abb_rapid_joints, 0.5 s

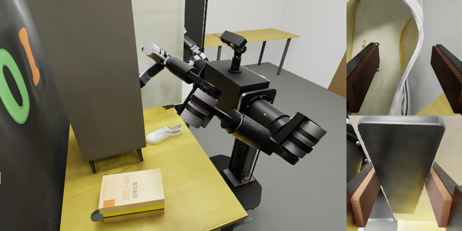R joints 55 16 1 -107 160 87 -27, 175 -391 549, 2 82 -57, 100 -2 0, 30. L joints -35 110 6 -58 90 -58 128, 539 -158 387, 63 -43 -65, -56 -83 -1, 40. Camera 634 813 883, -28 -77 -56, -94 34 0
T_ROB_R: MoveAbsJ [55.3,15.7,1.0,-107.4,160.5,87.0,-27.3], vmax, fine, tool0;
T_ROB_R: g_MoveTo 30.3;
T_ROB_L: MoveAbsJ [-35.0,109.6,5.7,-57.8,90.2,-58.3,127.7], vmax, fine, tool0;
T_ROB_L: g_MoveTo 39.7;

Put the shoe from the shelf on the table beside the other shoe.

T_ROB_R: g_MoveTo 24.9;
T_ROB_L: g_MoveTo 0.0;
